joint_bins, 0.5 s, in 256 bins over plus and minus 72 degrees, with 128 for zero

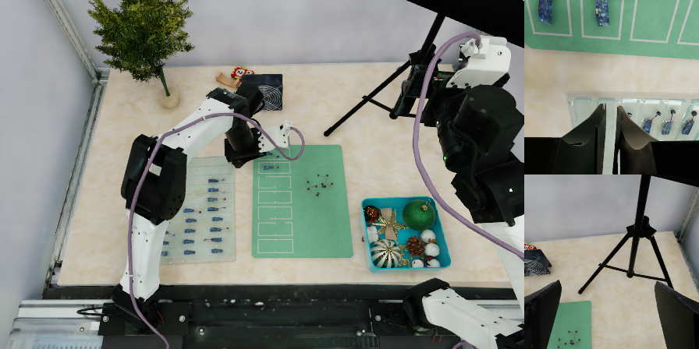R joints 21 56 78 -28 24 4, 315 -265 424, 99 -7 -11, -8 -100 -4, 86. L joints -29 126 105 -61 10 56, 385 96 57, 2 -23 -97, -100 -8 -1, 12. Camera -155 16 959, 49 2 -87, 0 -100 -2

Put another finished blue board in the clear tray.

128 128 128 128 128 128 255 120 147 158 119 127 118 100
